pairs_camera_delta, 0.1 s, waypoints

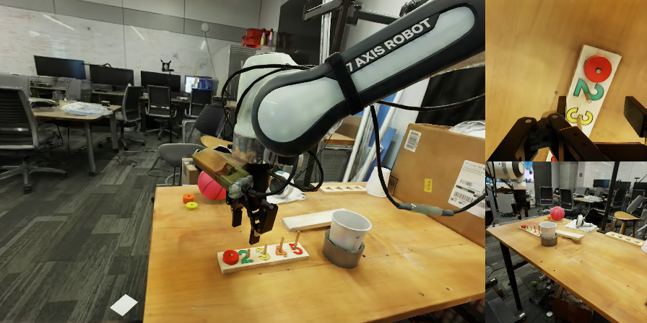R 5 149 503, -11 94 33, -57 -33 75, 57. Camera 387, 11 -94 -32

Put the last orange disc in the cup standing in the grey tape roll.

position x=-25 y=+4 z=-1 rotation rx=-1.1 ry=-0.7 rz=-0.4 grip=+1
